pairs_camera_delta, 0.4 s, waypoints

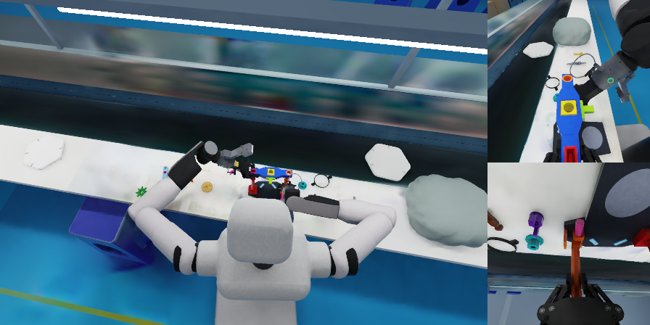R 205 110 1276, 5 -16 99, -100 -3 5, 16. L 57 46 1184, 79 33 52, -6 88 -47, 28. Camera 1297, -2 -47 -88

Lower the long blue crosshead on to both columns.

R: position x=+0 y=+0 z=+0 grip=-16 | L: position x=-1 y=+4 z=+8 rotation rx=-0.2 ry=-0.3 rz=-0.1 grip=-28
